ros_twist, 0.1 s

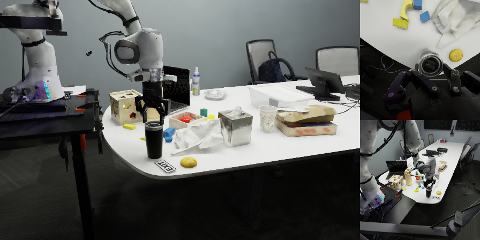R 415 -325 148, 0 0 -100, 78 -62 0, 70. Camera 231 -1378 559, 25 90 -35, 96 -27 0

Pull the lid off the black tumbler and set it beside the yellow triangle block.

twist: {linear: {x: 0.003, y: -0.001, z: 0.003}, angular: {x: -0.02, y: 0.02, z: 0.01}}
gripper: {position: 0.080}
